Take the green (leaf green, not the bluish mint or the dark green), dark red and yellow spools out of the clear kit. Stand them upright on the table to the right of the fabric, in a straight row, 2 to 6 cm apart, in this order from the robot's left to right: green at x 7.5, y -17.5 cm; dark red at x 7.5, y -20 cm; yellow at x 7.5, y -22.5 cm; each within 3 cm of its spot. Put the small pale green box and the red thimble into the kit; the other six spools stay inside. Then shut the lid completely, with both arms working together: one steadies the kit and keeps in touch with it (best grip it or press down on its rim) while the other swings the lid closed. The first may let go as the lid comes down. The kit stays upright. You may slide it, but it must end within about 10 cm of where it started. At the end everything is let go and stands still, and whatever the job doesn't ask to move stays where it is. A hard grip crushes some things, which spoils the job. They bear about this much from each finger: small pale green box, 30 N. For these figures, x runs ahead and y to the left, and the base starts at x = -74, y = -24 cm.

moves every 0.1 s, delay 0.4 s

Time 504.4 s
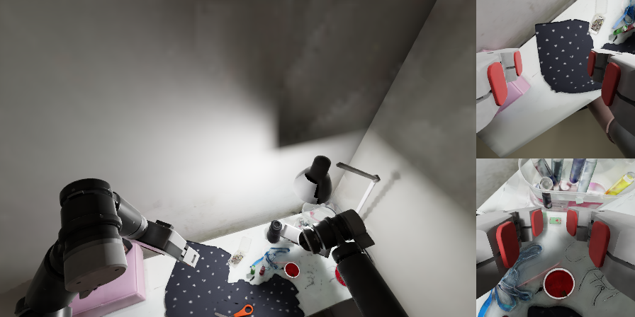C546 R564718347521590539587501451039e571617253 L456668315507598521593501463104e421613269 E500547

R501502501
R501502501
R501501501
R501501501
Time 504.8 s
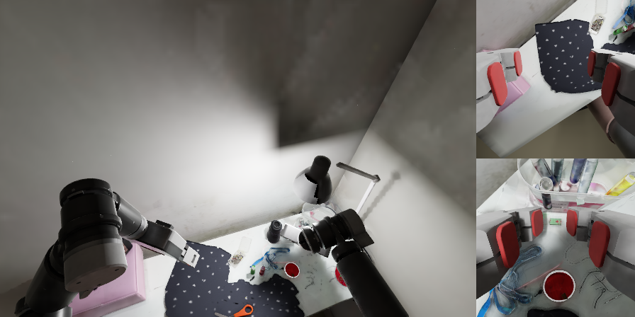C546 R564719347521590539587501451039e571616254 L456668315507598521593501463105e421613269 E500547

R501502501
R501502502
R501502502
hold
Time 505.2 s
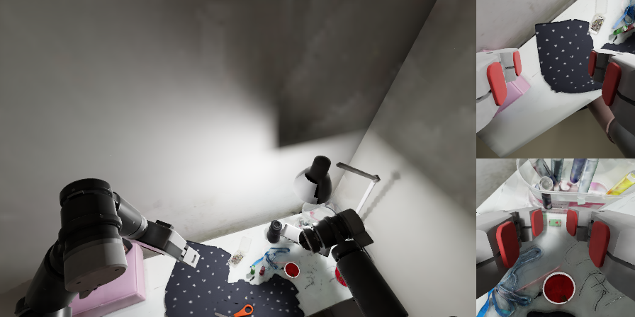C546 R564719348521590539587501451039e571616254 L456668315507598521593501463105e421613269 E500547

hold
hold
hold
hold
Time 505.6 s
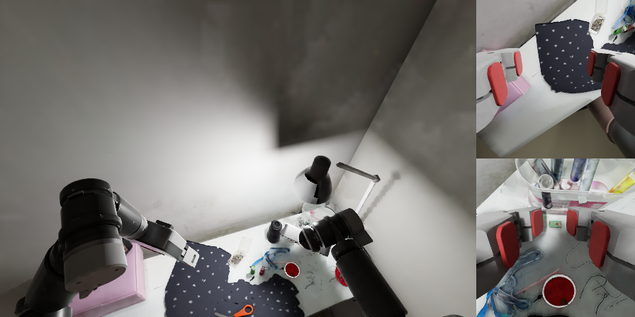C546 R565720349521590539587501451039e571616255 L456668315507598521593501463105e421613269 E500547

hold
hold
hold
hold
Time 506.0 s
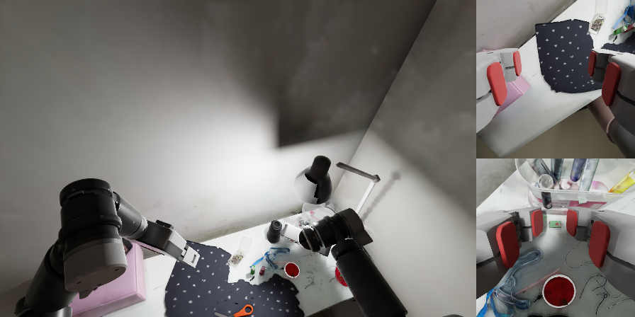C546 R565720349521590539587501451039e571616255 L456668315507598521593501463106e421613269 E500547

hold
hold
hold
hold
